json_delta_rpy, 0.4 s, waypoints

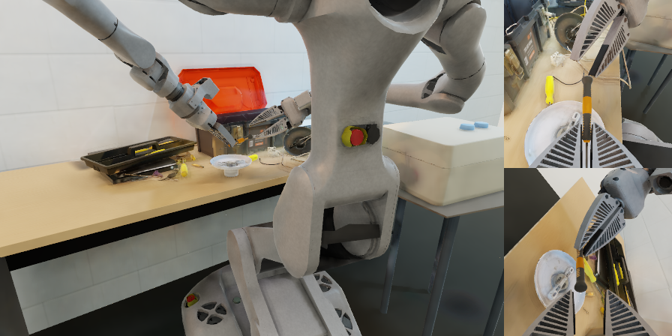R 513 -31 153, 22 87 -44, 54 27 80, 38. L 477 74 131, 23 -68 -69, -94 -34 2, 11. Camera -496 372 406, 88 -34 -34, -36 -93 0

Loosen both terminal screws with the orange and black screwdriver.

{"right": {"position": {"x": 0.2, "y": 0.0, "z": 0.1}, "rotation": {"roll": -0.1, "pitch": 0.0, "yaw": -0.5}, "grip": 0.31}, "left": {"position": {"x": 16.0, "y": 9.4, "z": 7.2}, "rotation": {"roll": -1.5, "pitch": -1.6, "yaw": -9.2}, "grip": 0.00}}
